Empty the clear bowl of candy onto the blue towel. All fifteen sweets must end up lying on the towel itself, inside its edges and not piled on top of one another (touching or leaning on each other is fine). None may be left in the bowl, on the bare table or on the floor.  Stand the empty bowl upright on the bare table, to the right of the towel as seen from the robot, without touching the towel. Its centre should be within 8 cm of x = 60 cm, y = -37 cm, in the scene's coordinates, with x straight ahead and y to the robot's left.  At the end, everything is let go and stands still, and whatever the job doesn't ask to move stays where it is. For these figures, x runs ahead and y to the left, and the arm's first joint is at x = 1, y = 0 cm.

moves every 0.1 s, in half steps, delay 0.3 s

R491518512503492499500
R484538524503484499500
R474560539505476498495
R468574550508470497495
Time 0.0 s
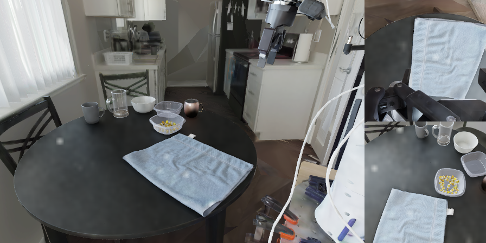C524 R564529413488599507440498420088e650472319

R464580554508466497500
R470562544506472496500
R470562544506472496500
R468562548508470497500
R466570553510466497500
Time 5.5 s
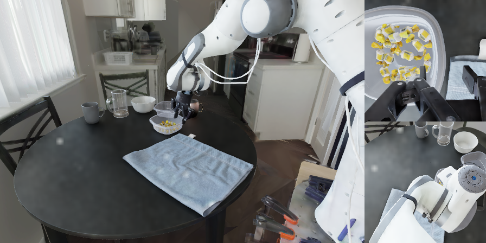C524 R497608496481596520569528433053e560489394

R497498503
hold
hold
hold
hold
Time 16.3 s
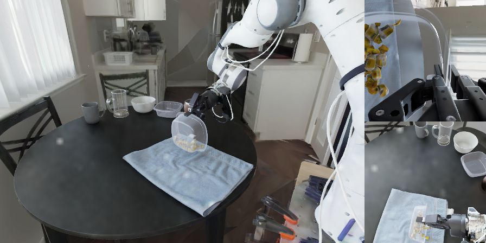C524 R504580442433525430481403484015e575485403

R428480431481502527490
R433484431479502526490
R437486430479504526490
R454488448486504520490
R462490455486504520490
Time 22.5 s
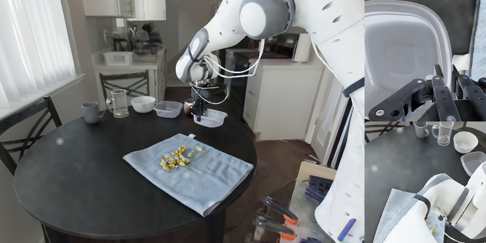C524 R524607492508599506430510429015e557488389

R509522525518496486490
R505516521514496492490
R503512519510496495490
R502508518510498497490
R500508517509498499490
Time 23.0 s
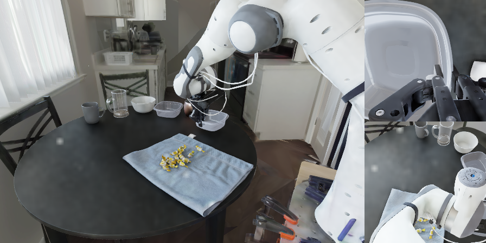C524 R527614495518597515432524431015e551493388

R498508516507498498490
R496510516507498498490
R494510515506498500490
R492506516508496501490
R490500515508496501490
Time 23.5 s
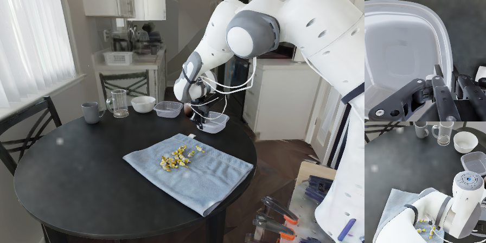C524 R528618495520597516432526431015e550496388

R489500513506496502490
R489498513506498502490
R489498511506498502490
R489498511506498502490
R494498510
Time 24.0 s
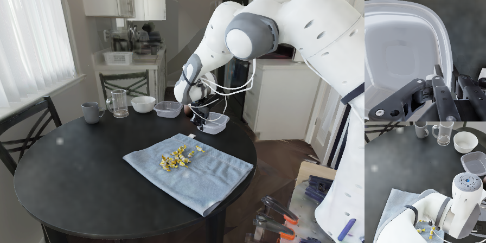C524 R528619496520596517432526431015e550496388

R498498510
R502496507
R502496505
R499496502
R498496499
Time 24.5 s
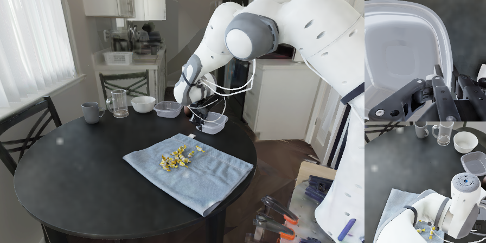C524 R527619497519596519433527431015e550497389

R496496499
R499498497
R499498497
hold
hold
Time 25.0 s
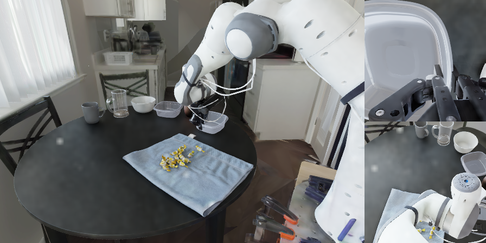C524 R527619497519596520433528431015e550497389

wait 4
R501498498498500499534
R501498498498500499534
R501498498498500499533
R501498496498500499524
R501500496498500499516
R501500496498500499507
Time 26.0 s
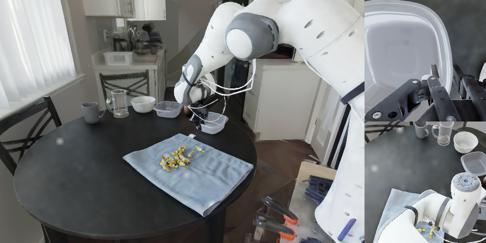C524 R527619498519596520433528431029e550497389

hold
hold
hold
hold
hold
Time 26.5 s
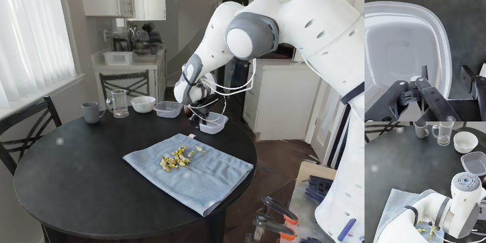C524 R527619497519596519433527431049e550496389

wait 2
R497484497
R492466493
R484434474499500502509
R478406457496500505509
R475390428492500510508
R478386403489502513500
R482388383486502514500
R483394373483502515500
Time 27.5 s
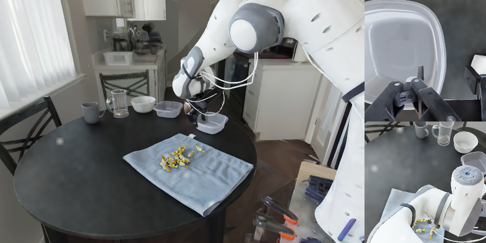C524 R524610495518597518433525430058e553491387

R486398367481502516500
R486400367481502516500
R487402370483502517500
R486402372483502517500
R493434403486502514500
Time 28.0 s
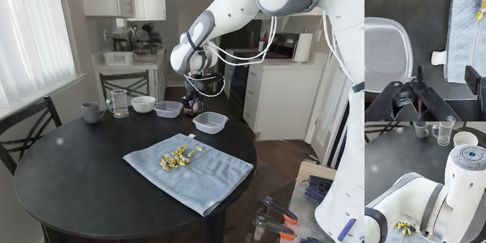C524 R516587476508599508431511428059e565474376

R502466436493502508500
R509496465
R512514481
R507518488
R504516491
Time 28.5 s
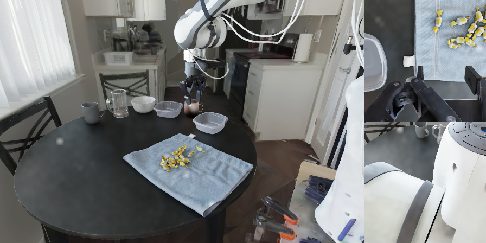C524 R514572462500600500431500427059e577464370

R500510496
R497506501
R498502506
R498502506
R498500506
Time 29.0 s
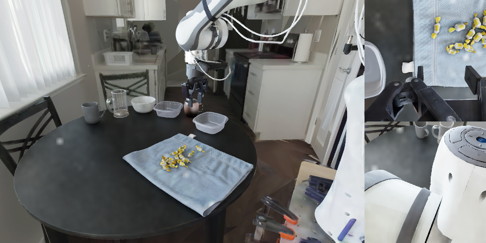C524 R515574459501600499431500428059e578463369

hold
hold
hold
R485514488
R471526476
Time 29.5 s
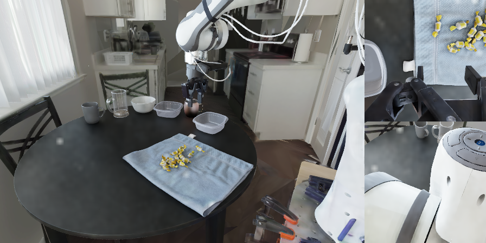C524 R515574460501600501430501428059e577464369

R453542460
R440554451
R433560446
R432564448
R434564448
R435562451
R435562451
